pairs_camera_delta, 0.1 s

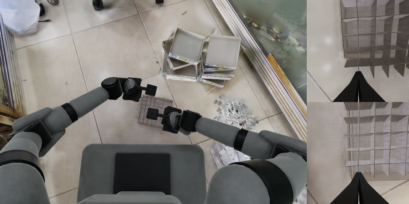R 51 91 875, -30 21 93, 21 -94 28, 0. L -68 -27 915, 27 34 90, -21 93 -29, 0. Camera 944, 0 -30 -95

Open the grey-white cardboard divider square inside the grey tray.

R: position x=+7 y=+4 z=+3 rotation rx=-0.8 ry=+0.0 rz=-0.3 | L: position x=+10 y=+2 z=+3 rotation rx=-0.2 ry=+0.0 rz=-0.2 grip=-1
